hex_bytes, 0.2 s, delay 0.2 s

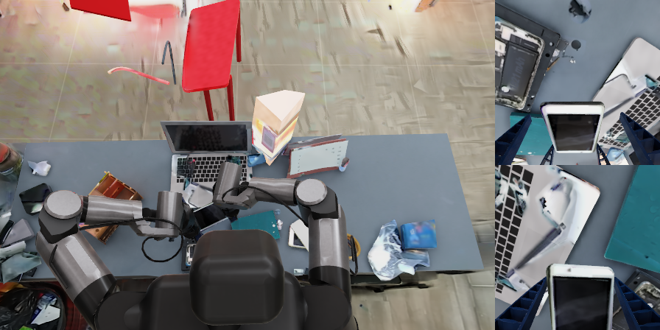R -80 1253 370, -7 99 9, 48 11 -87, 79. L -182 1219 313, 9 98 18, -49 -11 86, 101. Camera 1351, 0 92 39, 100 0 0

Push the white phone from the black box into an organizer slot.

8008008008008008009ED8017FF815800800800000
